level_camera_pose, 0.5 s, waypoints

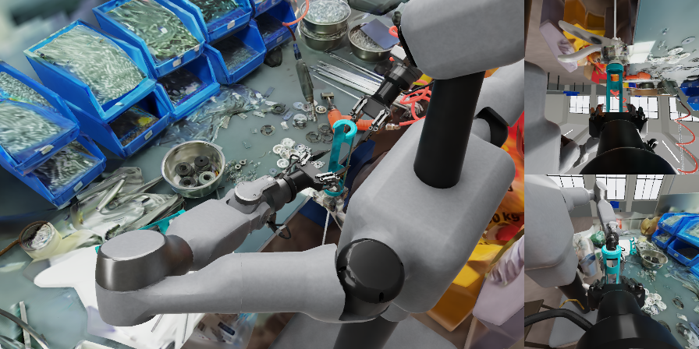R 215 812 762, -60 58 -55, -67 0 74, 38. L 186 848 734, 75 18 63, -65 3 76, 68. Camera 1016, 0 78 63, 100 0 0
R554703441440558445433500574038 L546712434575518563435503576068

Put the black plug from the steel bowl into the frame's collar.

R554703441439558445433500574038 L535709426572518567431508572068
